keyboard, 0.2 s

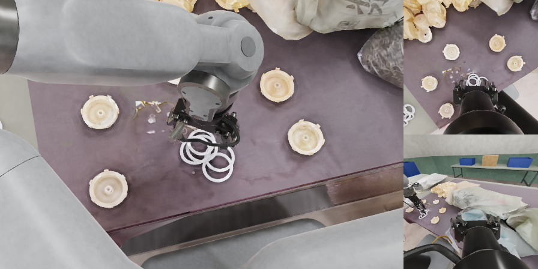R 539 610 397, -51 59 62, 78 2 63, 88. L 50 830 295, 0 100 0, 95 0 -32, 66. Camera 844, 6 94 34, 100 -6 0

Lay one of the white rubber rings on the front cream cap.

L> d1 r1 s1 x23
